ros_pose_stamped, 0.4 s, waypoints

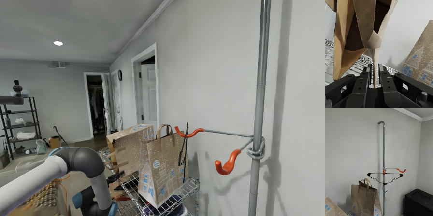R 475 484 -75, 98 12 15, 4 -91 42, 12. Camera 196 -427 525, 58 80 -15, 81 -59 -3
pose: {position: {x: 0.4754, y: 0.4840, z: -0.0751}, orientation: {x: 0.625, y: 0.178, z: 0.750, w: 0.119}}
gripper: {position: 0.0123}

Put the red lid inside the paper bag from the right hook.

pose: {position: {x: 0.4540, y: 0.4821, z: -0.0750}, orientation: {x: 0.663, y: 0.182, z: 0.718, w: 0.110}}
gripper: {position: 0.0404}
